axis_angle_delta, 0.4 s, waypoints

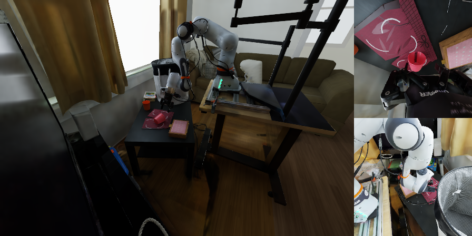R 445 196 104, 14 38 -91, -92 39 2, 89. Camera -36 1172 744, 29 -78 -55, -94 -35 0

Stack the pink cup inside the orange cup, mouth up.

position: 1.1 0.4 -0.7; rotation: 0.54 -0.78 -0.31 2.1
